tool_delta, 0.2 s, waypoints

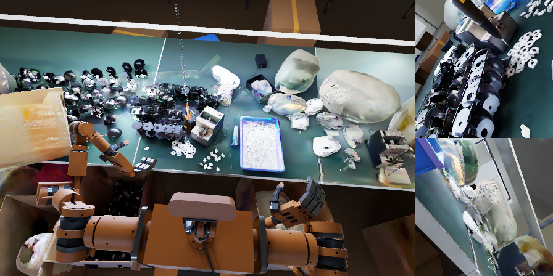R 455 1140 400, 10 37 92, -100 2 10, 100, tips -130 -37 144, -207 -150 122, -186 -182 119, -157 -207 107. L -382 1123 612, 31 4 95, 92 25 -31, 101, tips -132 45 139, -193 160 120, -168 189 119, -140 213 108. Camera 1269, 2 86 52, 100 -2 0

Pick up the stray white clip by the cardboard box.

R500500500500500500499t500500500i500500500r501500500 L506489519490511524499t500500500i500500500m500500500r500500500
